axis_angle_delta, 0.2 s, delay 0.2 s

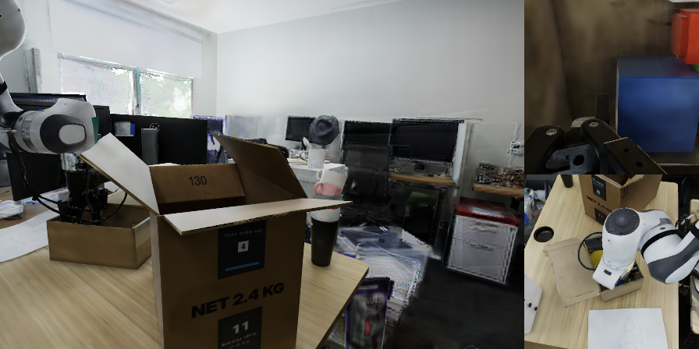R 443 215 59, 1 1 -100, -92 -40 -2, 63. Camera 136 -593 382, 80 57 -20, 59 -81 5

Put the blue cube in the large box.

position: 0.0 0.0 0.0; gripper: 2.3
